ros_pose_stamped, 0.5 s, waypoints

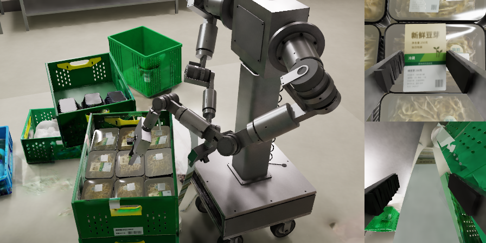R 215 -97 479, 19 -39 -90, 93 37 4, 67. L 601 98 768, 42 -10 -90, -26 -96 -1, 54. Camera 869 1471 1905, -28 -77 -56, -94 34 0
right_pose: {position: {x: 0.2145, y: -0.0974, z: 0.4792}, orientation: {x: 0.552, y: 0.804, z: -0.110, w: 0.192}}
right_gripper: {position: 0.0668}
left_pose: {position: {x: 0.6006, y: 0.0978, z: 0.7675}, orientation: {x: 0.966, y: -0.131, z: 0.220, w: 0.024}}
left_gripper: {position: 0.0535}

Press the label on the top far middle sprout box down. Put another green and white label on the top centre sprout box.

right_pose: {position: {x: 0.2232, y: -0.1182, z: 0.4719}, orientation: {x: 0.548, y: 0.800, z: -0.123, w: 0.210}}
right_gripper: {position: 0.0595}
left_pose: {position: {x: 0.6018, y: 0.0988, z: 0.7476}, orientation: {x: 0.966, y: -0.130, z: 0.224, w: 0.023}}
left_gripper: {position: 0.0473}
